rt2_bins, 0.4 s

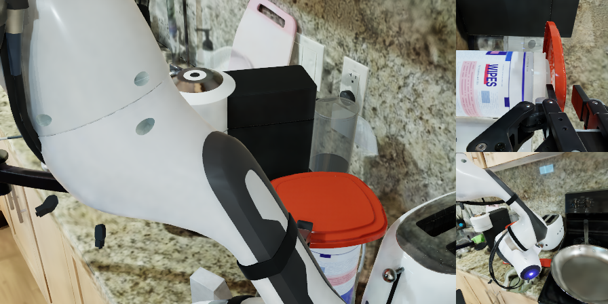R 577 180 223, 49 87 1, -1 0 100, 25. Camera 347 -357 742, 19 81 -55, 97 -23 0

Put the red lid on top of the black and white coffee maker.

0 128 128 134 127 127 128 254
